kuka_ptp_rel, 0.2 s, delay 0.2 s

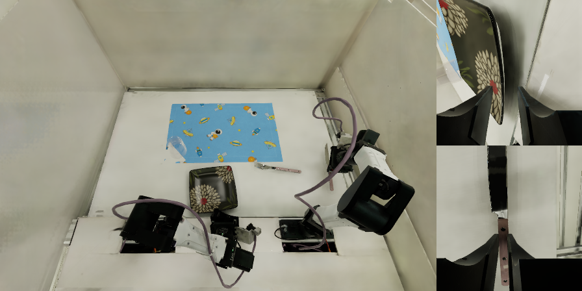R joints -34 82 49 -36 -9 -23, 234 -449 55, 37 -6 -93, -17 -99 0, 11. L joints -107 107 55 -46 -52 -22, 50 38 33, 77 -16 -61, -63 -11 -77, 35. Camera -111 43 853, 50 -1 -86, -1 -100 0

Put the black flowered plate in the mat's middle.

R: GRIP(0.0)
L: PTP_REL {A1 0.00, A2 -0.15, A3 -0.18, A4 0.12, A5 -0.09, A6 0.23}
L: GRIP(34.4)
